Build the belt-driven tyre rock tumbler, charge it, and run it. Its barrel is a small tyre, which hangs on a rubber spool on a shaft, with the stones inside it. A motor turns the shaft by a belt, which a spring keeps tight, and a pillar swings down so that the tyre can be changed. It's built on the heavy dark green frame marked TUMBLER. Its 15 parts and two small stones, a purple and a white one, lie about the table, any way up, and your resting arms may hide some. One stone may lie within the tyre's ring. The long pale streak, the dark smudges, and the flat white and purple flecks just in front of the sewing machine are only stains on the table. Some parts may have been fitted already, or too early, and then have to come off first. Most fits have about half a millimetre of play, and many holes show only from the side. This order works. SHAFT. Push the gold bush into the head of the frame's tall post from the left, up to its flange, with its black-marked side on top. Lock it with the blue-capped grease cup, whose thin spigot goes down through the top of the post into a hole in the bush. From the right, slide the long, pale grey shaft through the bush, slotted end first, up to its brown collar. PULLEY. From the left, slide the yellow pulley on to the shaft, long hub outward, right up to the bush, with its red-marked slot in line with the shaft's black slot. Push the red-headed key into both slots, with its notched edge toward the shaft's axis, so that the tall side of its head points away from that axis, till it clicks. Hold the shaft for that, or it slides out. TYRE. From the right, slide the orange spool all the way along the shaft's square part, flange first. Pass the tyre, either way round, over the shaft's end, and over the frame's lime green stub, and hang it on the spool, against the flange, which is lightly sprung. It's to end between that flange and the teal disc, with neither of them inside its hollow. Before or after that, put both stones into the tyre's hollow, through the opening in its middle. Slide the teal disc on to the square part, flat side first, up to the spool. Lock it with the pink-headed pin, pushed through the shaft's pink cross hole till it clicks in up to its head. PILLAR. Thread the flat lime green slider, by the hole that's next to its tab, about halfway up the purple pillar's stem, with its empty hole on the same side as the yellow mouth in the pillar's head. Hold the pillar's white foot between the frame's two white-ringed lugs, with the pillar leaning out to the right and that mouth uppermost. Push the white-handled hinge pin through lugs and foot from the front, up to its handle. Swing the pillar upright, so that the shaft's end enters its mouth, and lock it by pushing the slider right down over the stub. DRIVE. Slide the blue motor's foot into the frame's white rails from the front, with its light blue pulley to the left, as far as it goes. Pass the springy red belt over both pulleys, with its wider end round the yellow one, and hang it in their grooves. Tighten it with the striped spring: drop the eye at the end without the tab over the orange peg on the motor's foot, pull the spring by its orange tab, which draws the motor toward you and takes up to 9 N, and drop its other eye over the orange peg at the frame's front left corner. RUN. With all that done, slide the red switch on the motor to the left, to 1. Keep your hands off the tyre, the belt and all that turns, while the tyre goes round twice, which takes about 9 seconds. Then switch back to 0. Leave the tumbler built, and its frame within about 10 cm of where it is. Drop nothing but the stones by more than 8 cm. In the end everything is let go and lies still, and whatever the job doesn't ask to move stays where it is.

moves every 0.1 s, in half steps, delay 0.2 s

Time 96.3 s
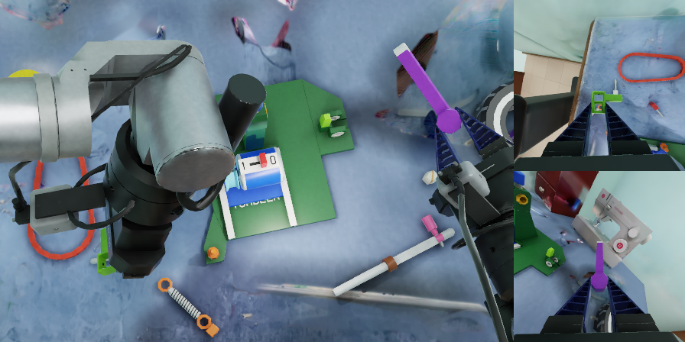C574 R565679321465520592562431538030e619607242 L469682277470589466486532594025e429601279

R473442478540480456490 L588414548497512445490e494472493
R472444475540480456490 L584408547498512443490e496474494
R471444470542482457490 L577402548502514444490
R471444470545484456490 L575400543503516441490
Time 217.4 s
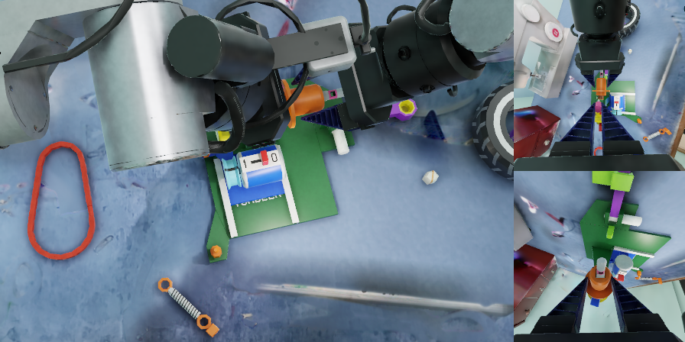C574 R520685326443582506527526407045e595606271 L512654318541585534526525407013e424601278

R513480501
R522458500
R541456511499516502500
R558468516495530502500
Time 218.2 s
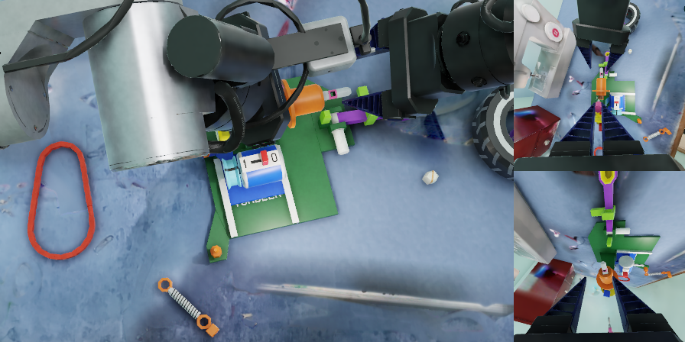C574 R539679332446582521493521402061e605601260 L512654318541585534526525407013e424601278

R617540502491564507500
R622540495492566508500
R625540486494566508500
R626540480496564509500
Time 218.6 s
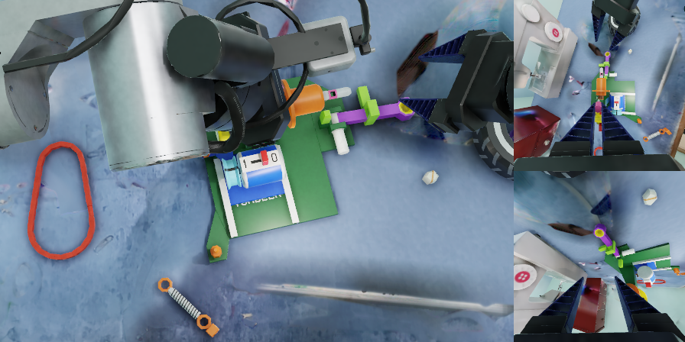C574 R564686334457581540447513416061e614599248 L512654318541585534526525407013e424601278

R627538471496562509500
R627534467499562508500
R625530462501560509500
R623528457502558510500
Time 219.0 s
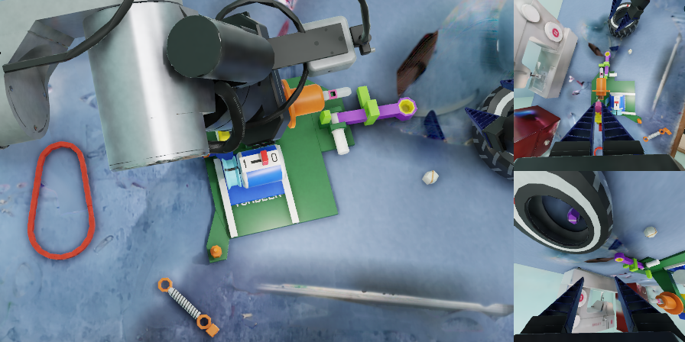C574 R591693329475579556413507450061e619598237 L512654318541585534526525407013e424601278

R612526461504554506500
R598526463504548506500
R570520480503534503500
R550520489503522503500
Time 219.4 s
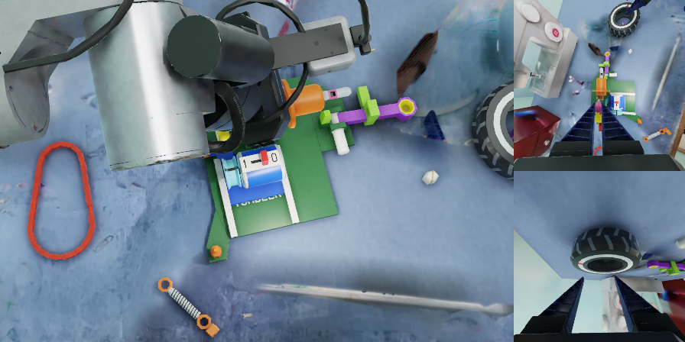C574 R614699322494576564401502488061e621596230 L512654318541585534526525407013e424601278

R525512498502510501500
R509504499
R500498504
hold
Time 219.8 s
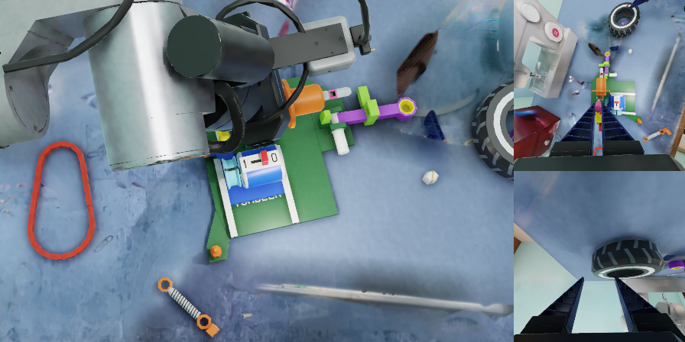C574 R621701320499576565400501497061e621597230 L512654318541585534526525407013e424601278

hold
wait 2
R501514518
R501530533
R500536535
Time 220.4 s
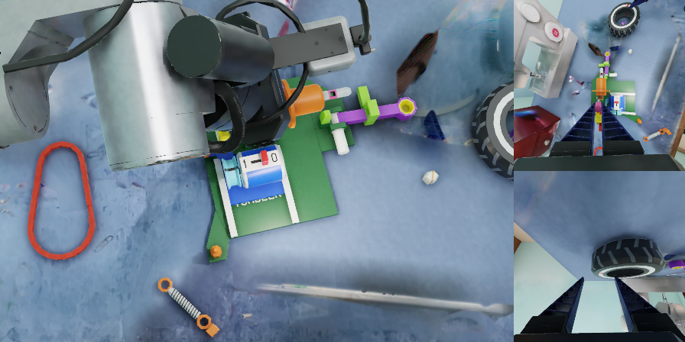C574 R620702322499576565400501498061e621598232 L512654318541585534526525407013e424601278

R504532532
R502524525
R502518520
R502510510500498500460
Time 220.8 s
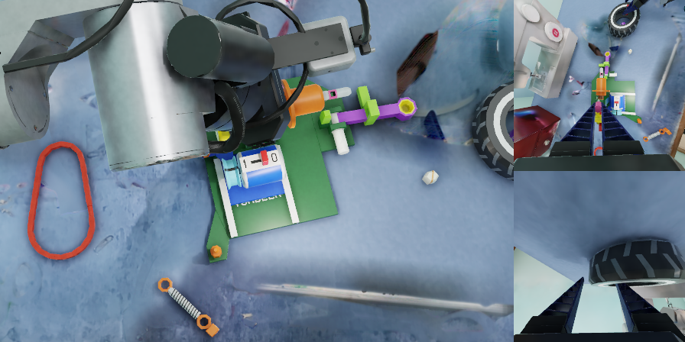C574 R620709328499576565400501497061e620603239 L512654318541585534526525407013e424601278

R503502503500498500460
R505500498500500500460
R503500499500500500463
R503500499500502500463
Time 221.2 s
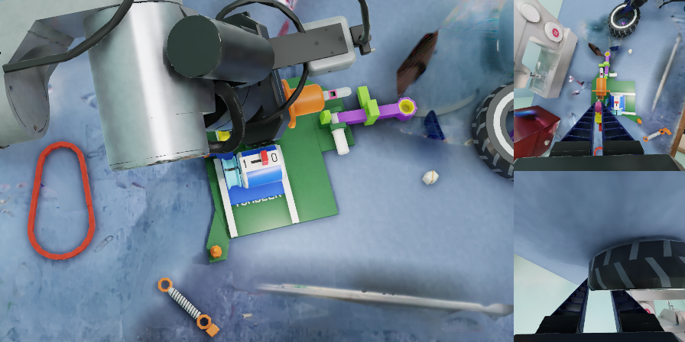C574 R620710330498575566400501496037e619605241 L512654318541585534526525407013e424601278

R503500499500502500463
hold
hold
hold
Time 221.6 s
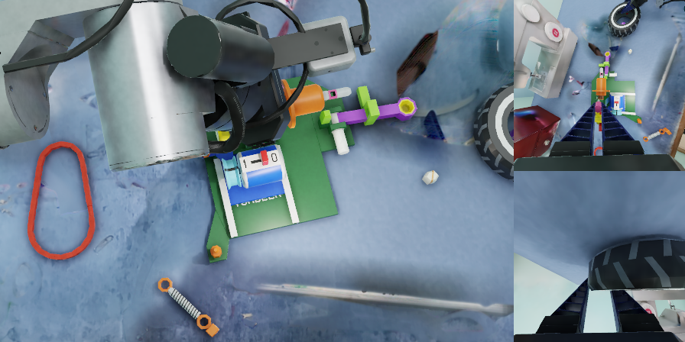C574 R621710330499575566400501497037e619605241 L512654318541585534526525407013e424601278

hold
R498478499
R498456499
R504446506495508513490
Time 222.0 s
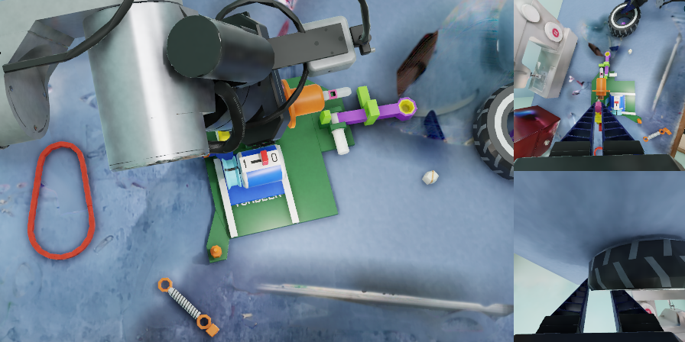C574 R620709329499576565400501497037e620604240 L512654318541585534526525407013e424601278

R508452508489514526490
R508464512487518529490
R504478510487520531490
R483490508481522540490
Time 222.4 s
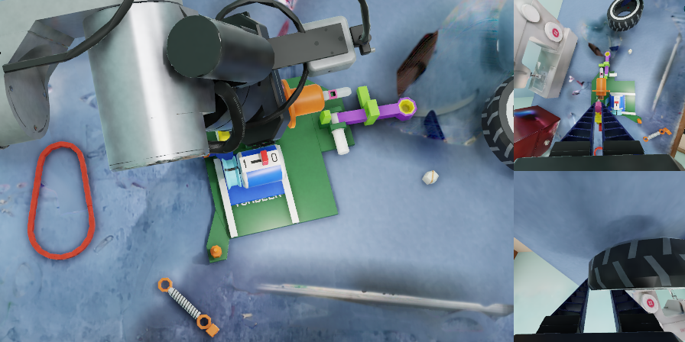C574 R621701329492580559401486506037e621601236 L512654318541585534526525407013e424601278

R471494507476526546490
R452494506473526549490
R441492505473526549490
R422490504473526549490
